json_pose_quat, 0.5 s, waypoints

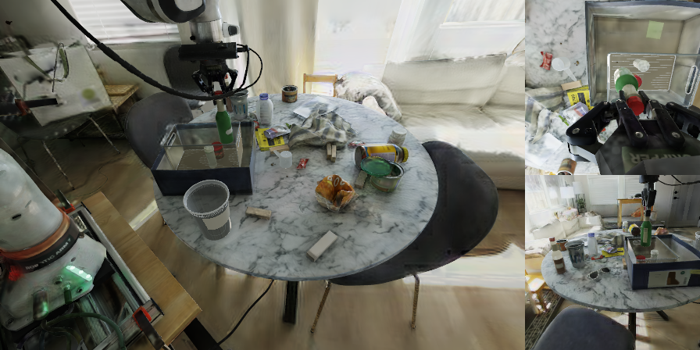R 546 22 250, -2 -2 -100, -66 75 0, 25. Camera 125 -572 576, 52 52 -68, 67 -74 -6
{"arm": {"position": [0.546, 0.022, 0.250], "rotation": [0.011, 0.351, -0.936, 0.004], "gripper": 0.025}}

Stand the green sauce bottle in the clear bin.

{"arm": {"position": [0.548, 0.023, 0.191], "rotation": [-0.001, 0.350, -0.937, 0.000], "gripper": 0.000}}
